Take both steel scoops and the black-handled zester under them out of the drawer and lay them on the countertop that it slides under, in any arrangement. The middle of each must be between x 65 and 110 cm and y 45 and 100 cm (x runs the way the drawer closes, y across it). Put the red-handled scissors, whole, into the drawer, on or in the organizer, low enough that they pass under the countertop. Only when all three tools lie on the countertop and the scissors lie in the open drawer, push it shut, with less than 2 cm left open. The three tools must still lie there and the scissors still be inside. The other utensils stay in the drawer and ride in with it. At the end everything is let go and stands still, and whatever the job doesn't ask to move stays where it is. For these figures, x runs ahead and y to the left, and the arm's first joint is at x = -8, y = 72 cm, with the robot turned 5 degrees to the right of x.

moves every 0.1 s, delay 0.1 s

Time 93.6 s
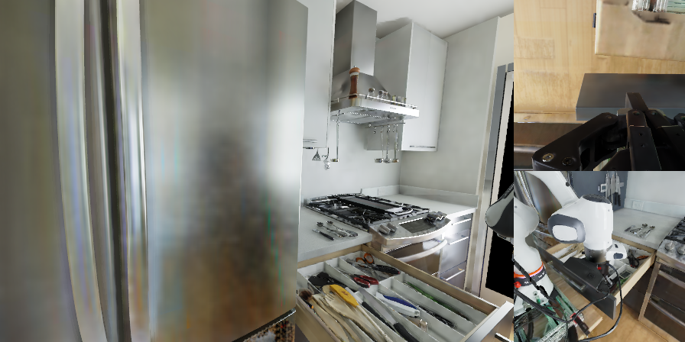C505 R710614385499600498409499458000e662468318

R501537501502500500500
R501545502
R499550502502500501500
R497540507502500502500
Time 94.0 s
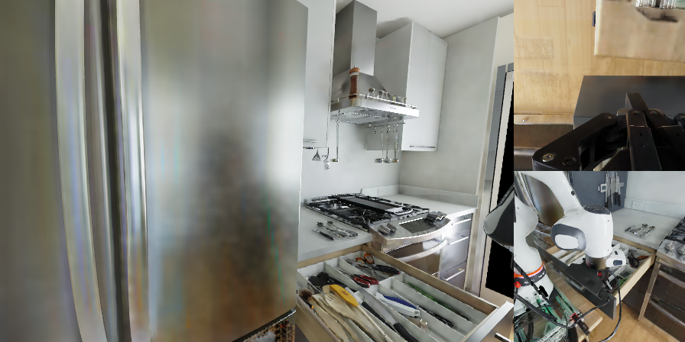C505 R709623386498600500409498459000e668468328

R496529513502499502500
R496516521503499502500
R496508526504499502500
R492504533506499503500
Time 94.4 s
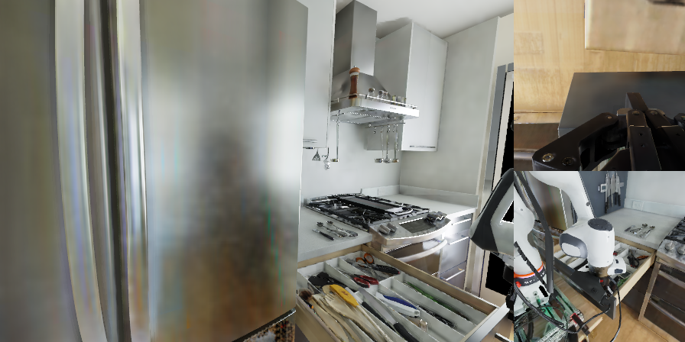C505 R706631389493600501409494459000e672470342

R485501543507498505500
R484500544507498505500
R479499550507498506500
R477499553508498507500
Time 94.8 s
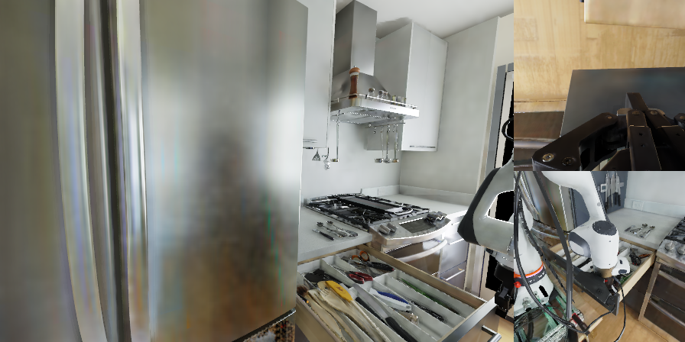C505 R703632397489599506409492459000e671471348

R474500556508499508500
R480499544506499506500
R479500545507499507500
R477500546507499507500
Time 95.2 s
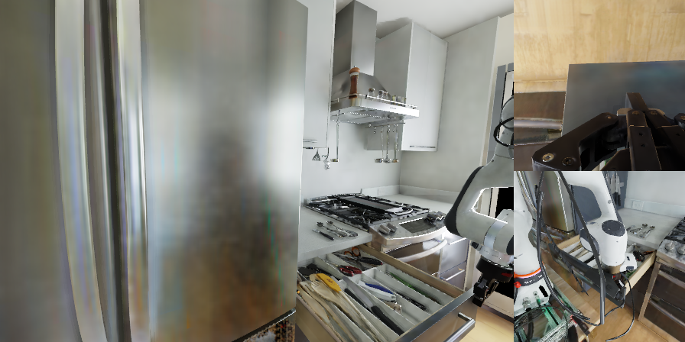C505 R697632409482598511410488458000e670473353

R475501549508499508500
R480500539507499507500
R477501541507499507500
R476501543508499507500
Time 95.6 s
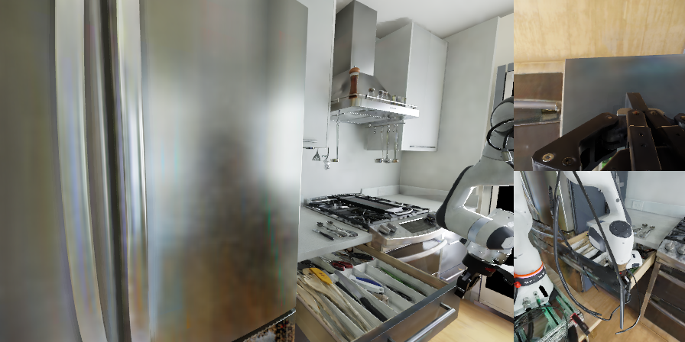C505 R692632420476596516411485458000e670475358

R474502547509499508500
R479501538508499507500
R478501541508500507500
R477501544508500507500
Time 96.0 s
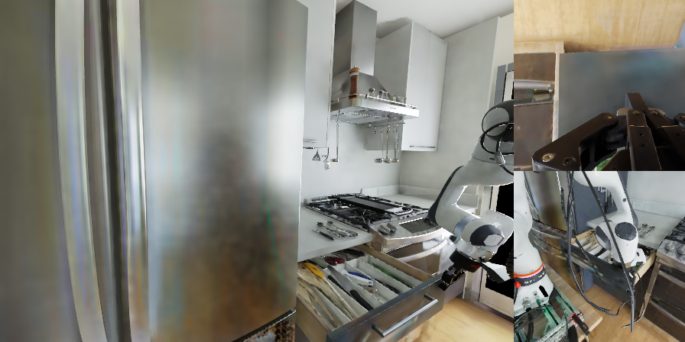C505 R686633430470593522412482456000e670477363

R476501548509500508500
R481501538508500507500
R479501541509500506500
R479501543510500505500
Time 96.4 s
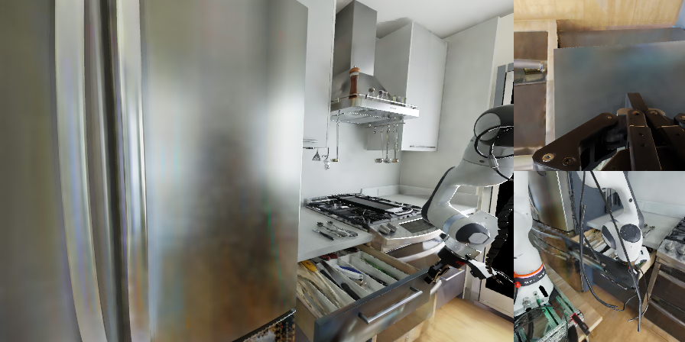C505 R681633440465589528413480456000e670480368

R477501546511501505500
R482501537509501504500
R480501540510501504500
R480501542511501503500
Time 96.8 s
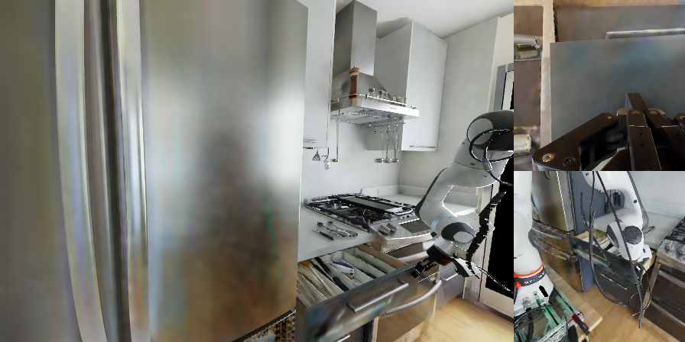C505 R675634451462586535413480455000e670483372

R478502546512501503500
R483501536509501502500
R481502539509501502500
R480502541510502502500
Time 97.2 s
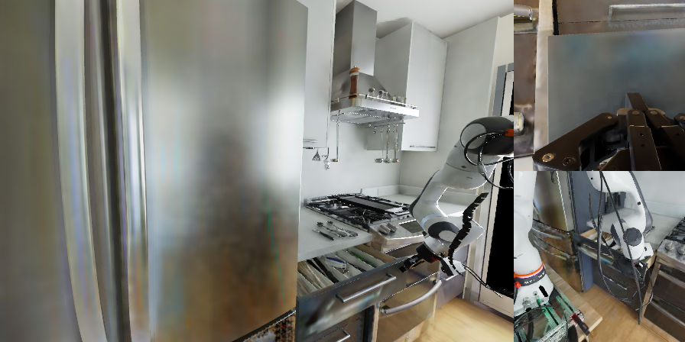C505 R669634461460581542413482454000e670486376

R479502545512502502500
R483502535509501501500
R481502538509501500500
R480502540508502499500
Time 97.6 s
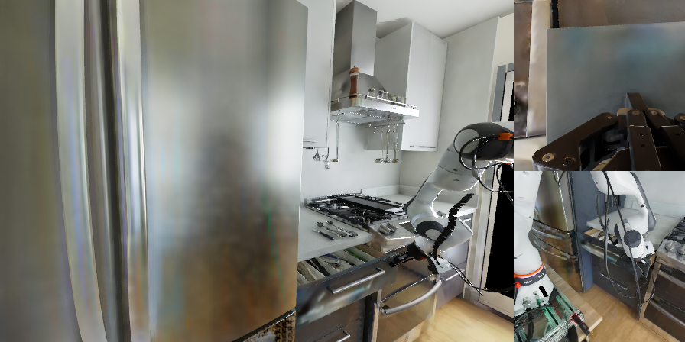C505 R664634471459576550413484454000e669490381

R478503544509503499500
R483503534507502498500
R482503536506502497500
R482503538506502496500
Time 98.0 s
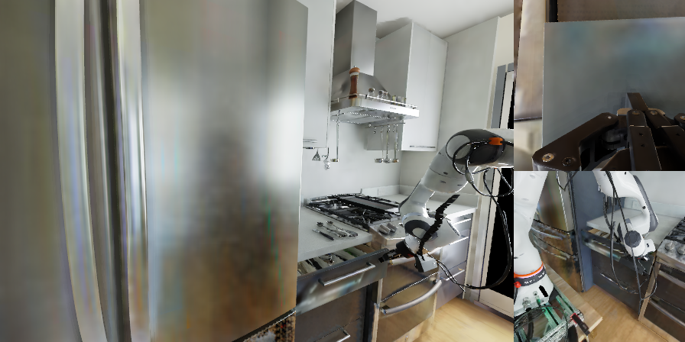C505 R658634482459572556413487453000e668494385

R487503532505503496500
R486504533505503496500
R487504532504503496500
R492505526503503496500
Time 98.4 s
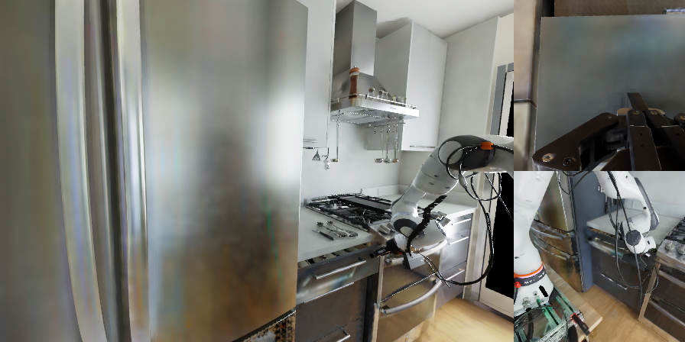C505 R653634491460569560412490454000e665498388

R494505524503503496500
R496505520502503496500
R499505516502503496500
R501505513501503496500
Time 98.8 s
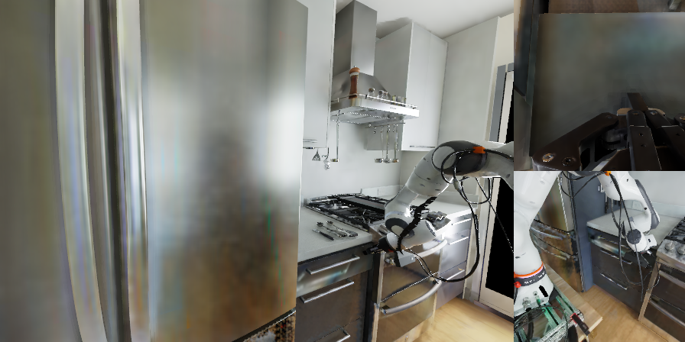C505 R648634498461567563412492454000e663502391

R502505511501503496500
R504505509500503496500
R506504506500503496500
R506504505500503496500
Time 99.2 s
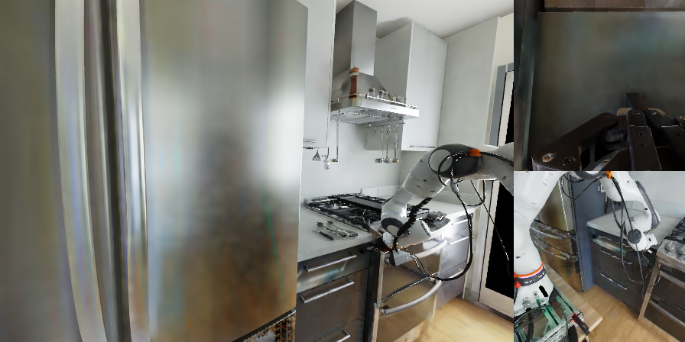C505 R647635502461566564412492454000e662504393

R506504505500503496500
R505504505500503496500
R505504505499503496500
R505503505500503496500
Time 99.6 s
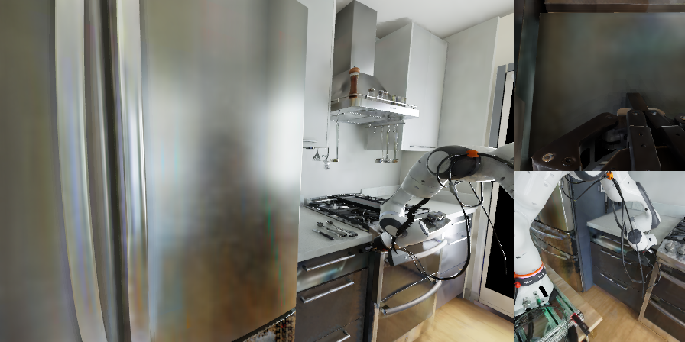C505 R646635503462566564411493454000e662505393

R504502505500503496500
R504501505500503497500
R504500504500503497500
R504500504500502497500
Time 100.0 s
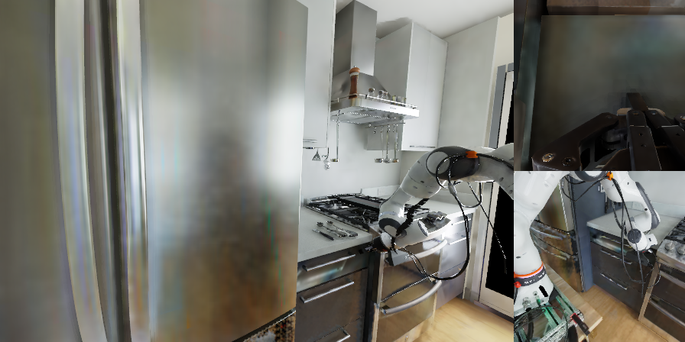C505 R647636503463567564411494455000e661505393

R504500504500502497500
R504500504500502498500
R504500504500502498500
R503500504500502498500
R502499504
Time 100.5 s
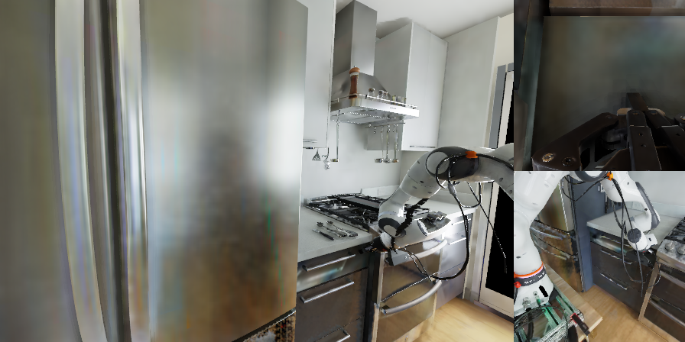C505 R647636503464567565410495456000e661505394

R501499503
R501499503
R500499503
R500498503
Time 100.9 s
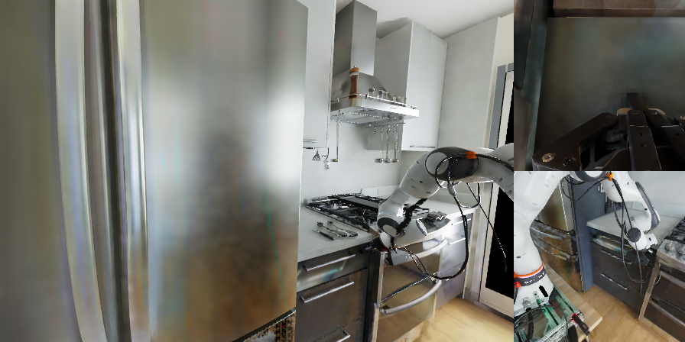C505 R648636503465568565410496456000e661506394

R500498502
R499498502
R501497498
R504496494
R509490481500500500514
R513485469499500499507
R513485468499500499505
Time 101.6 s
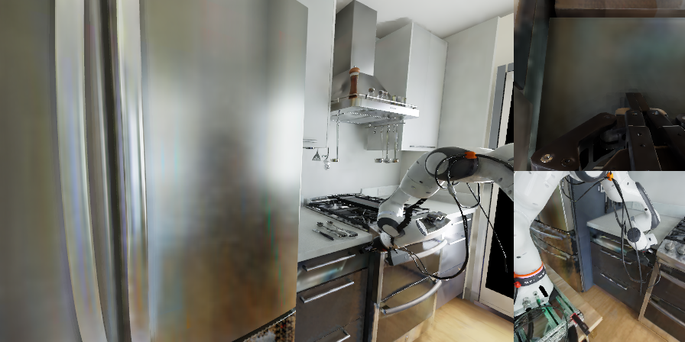C505 R649636503466568565410497457011e661504393

R513473457495500497525
R513463448492501494529
R511459446491501493540
R507459447490500494533
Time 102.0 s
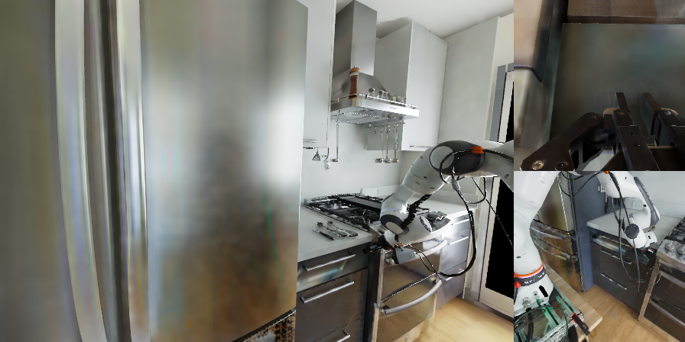C505 R653630497471572563409500459029e661499389

R502470455492499497523
R501483463494499499514
R502494469495499500500
R503500473496500500500
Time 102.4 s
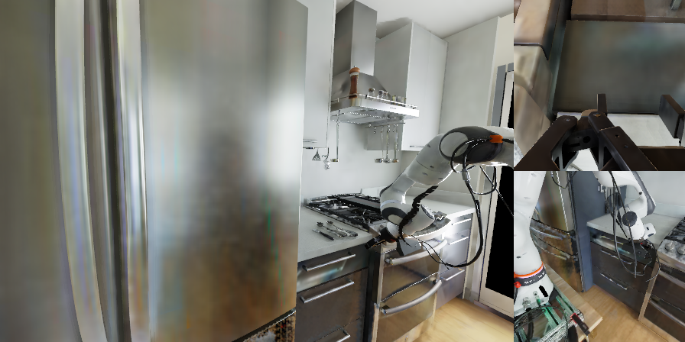C505 R653622492473575561409502458053e660492383

R503502476496500500500
R503500478496500500500
R502499480497500500500
R502499483
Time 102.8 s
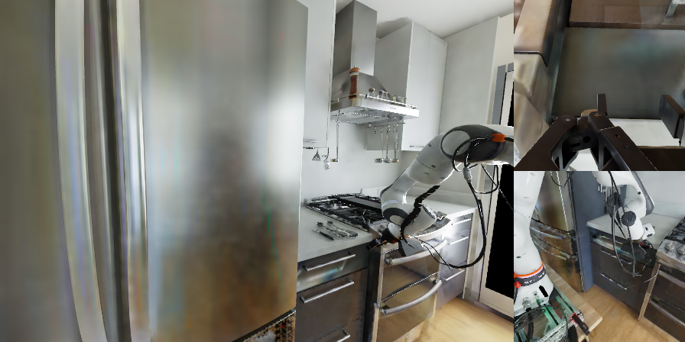C505 R653622489474576559409501458053e660490381

R501500488
R500501493
R500502498
R500502501
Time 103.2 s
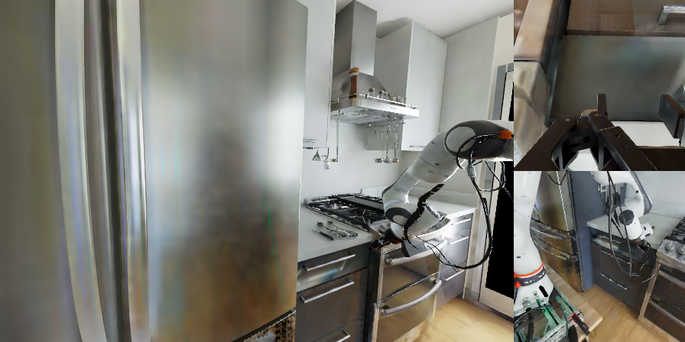C505 R653622485474577558409500458053e660489379

R500502503
R500502503
R500502503
R500502503
R500502503
R500502503
R500502503
R500502503
R500502503
R500502503
R500502503
R500501503
R500501502
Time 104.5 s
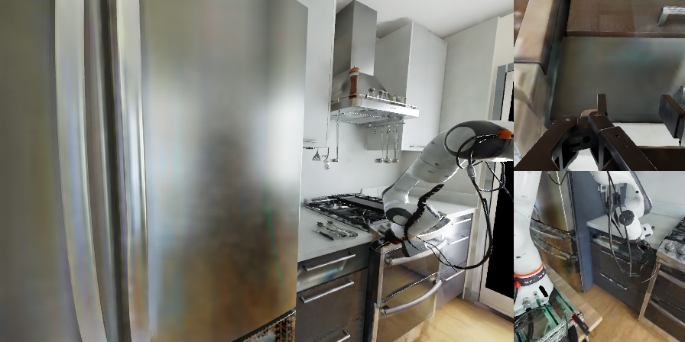C505 R653622485474577558409500459053e660489380

hold
hold
hold
hold
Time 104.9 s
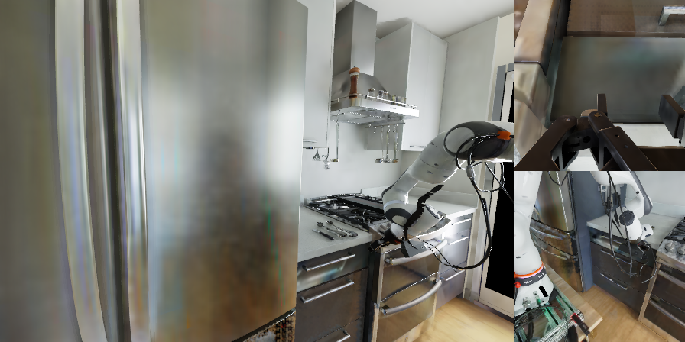C505 R653622486474577558409500459053e660489380

hold
hold
hold
hold
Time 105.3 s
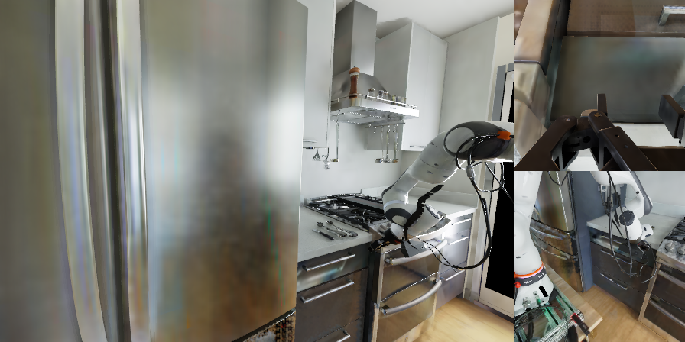C505 R653622486474577558409500459053e660489380

hold
hold
hold
hold
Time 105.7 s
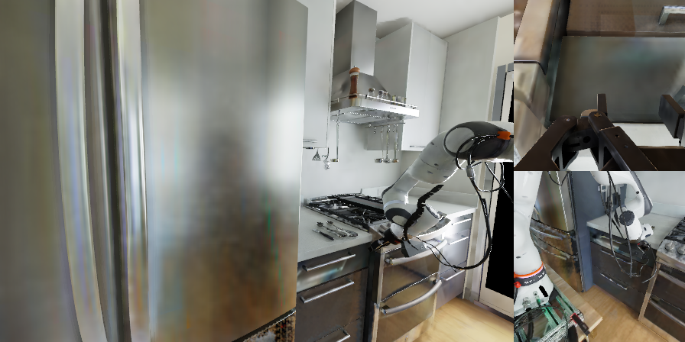C505 R653622486474577558409500459053e660489380

hold
hold
hold
hold
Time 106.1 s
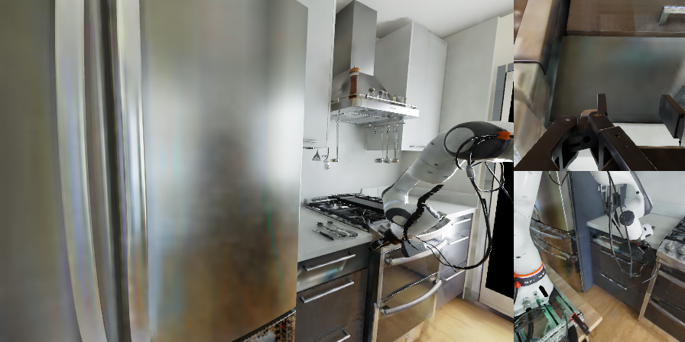C505 R653622486474577558409500459053e660489380

done
